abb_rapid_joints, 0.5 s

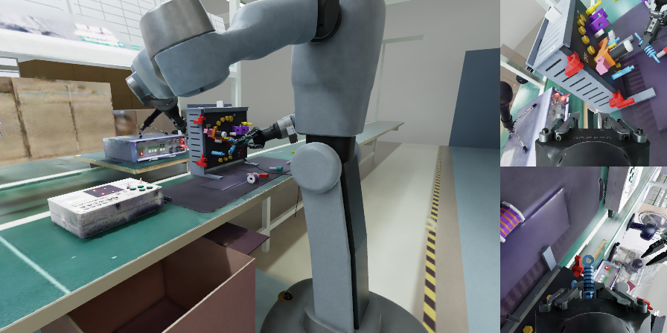R joints -18 34 -69 127 -69 -41 -14, 387 -4 137, 76 55 -34, 1 51 86, 16. L joints 49 -21 -11 -110 -10 -4 42, 488 171 215, 48 -69 -54, -76 -2 -65, 29. Camera -273 801 309, 57 -79 -24, -81 -59 0
T_ROB_R: MoveAbsJ [-18.4,33.6,-69.2,126.6,-68.6,-41.4,-13.7], vmax, fine, tool0;
T_ROB_R: g_MoveTo 15.6;
T_ROB_L: MoveAbsJ [49.3,-21.5,-11.3,-110.5,-9.8,-4.0,42.2], vmax, fine, tool0;
T_ROB_L: g_MoveTo 29.3;

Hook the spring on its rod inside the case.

T_ROB_R: MoveAbsJ [-25.8,31.6,-60.9,125.0,-75.0,-40.3,-16.6], vmax, fine, tool0;
T_ROB_R: g_MoveTo 0.0;
T_ROB_L: MoveAbsJ [35.2,-28.3,-6.0,-102.3,-8.1,-6.3,54.7], vmax, fine, tool0;
T_ROB_L: g_MoveTo 29.7;
